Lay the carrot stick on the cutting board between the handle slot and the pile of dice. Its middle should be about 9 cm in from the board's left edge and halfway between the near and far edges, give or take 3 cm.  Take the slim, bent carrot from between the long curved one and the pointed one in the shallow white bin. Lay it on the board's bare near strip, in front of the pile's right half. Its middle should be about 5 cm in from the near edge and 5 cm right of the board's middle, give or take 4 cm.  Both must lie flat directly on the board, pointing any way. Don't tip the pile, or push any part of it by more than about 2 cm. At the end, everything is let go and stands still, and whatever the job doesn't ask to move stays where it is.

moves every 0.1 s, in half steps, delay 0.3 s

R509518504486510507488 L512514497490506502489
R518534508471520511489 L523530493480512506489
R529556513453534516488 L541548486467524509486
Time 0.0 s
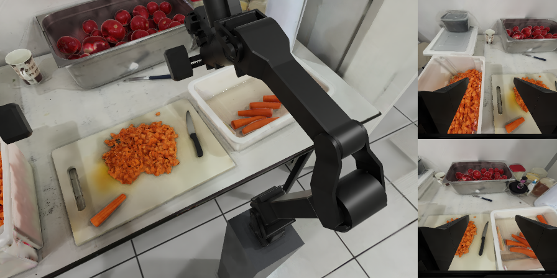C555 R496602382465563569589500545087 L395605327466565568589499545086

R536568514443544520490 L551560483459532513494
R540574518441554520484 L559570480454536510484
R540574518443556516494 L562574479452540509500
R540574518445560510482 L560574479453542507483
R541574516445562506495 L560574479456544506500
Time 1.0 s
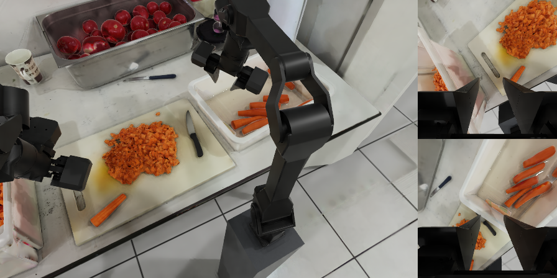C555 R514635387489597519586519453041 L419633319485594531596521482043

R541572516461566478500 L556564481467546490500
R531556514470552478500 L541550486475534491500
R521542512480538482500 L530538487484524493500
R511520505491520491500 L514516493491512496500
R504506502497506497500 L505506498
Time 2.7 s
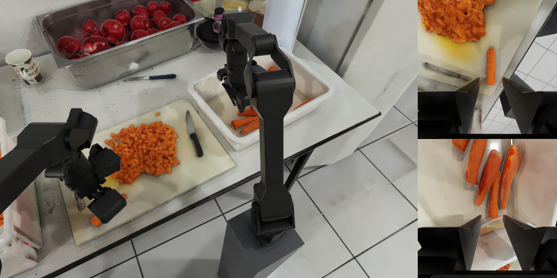C555 R526661388509597476533474409040 L435658314501600498576498435042

R501526494 L500528500
R502524495 L500524500
R502514496500500500460 L500514500500500500460
R501506498498500499460 L498506499500500500460
R499502497498500499475 L498500499500500500474
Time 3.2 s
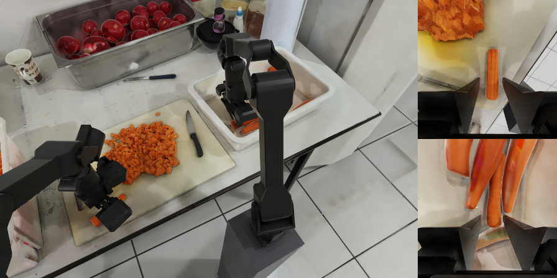C555 R525672384509596475533473410040 L436669314501600498575498434042

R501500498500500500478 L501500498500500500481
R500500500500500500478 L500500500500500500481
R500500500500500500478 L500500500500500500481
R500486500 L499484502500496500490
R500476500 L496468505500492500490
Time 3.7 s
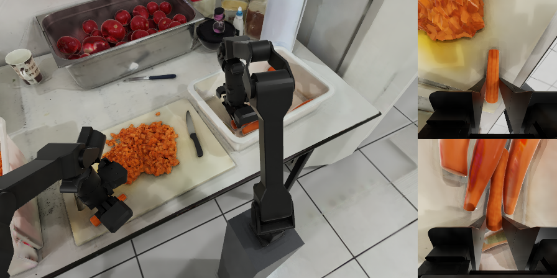C555 R525674384509596474533473410023 L436670314501600498575498434020

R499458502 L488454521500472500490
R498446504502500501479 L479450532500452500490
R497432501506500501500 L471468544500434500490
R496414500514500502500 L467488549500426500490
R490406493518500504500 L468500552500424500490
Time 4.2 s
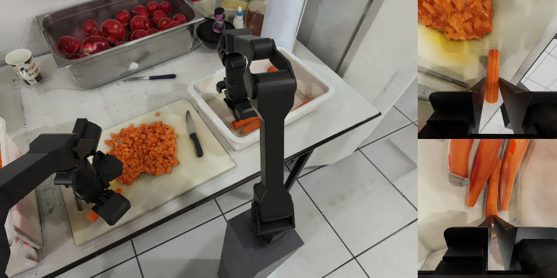C555 R525667384509596475533473410002 L434664316501600498583498444020

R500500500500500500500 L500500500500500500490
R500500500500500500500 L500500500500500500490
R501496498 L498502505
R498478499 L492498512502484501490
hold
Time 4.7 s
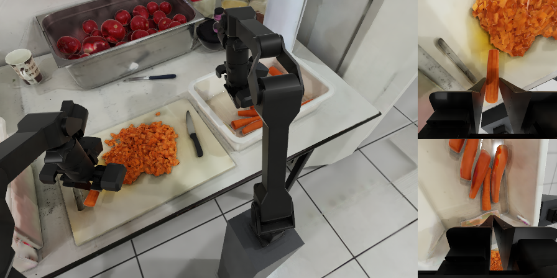C555 R524655384508598481533479408000 L429661323501600498598499480020

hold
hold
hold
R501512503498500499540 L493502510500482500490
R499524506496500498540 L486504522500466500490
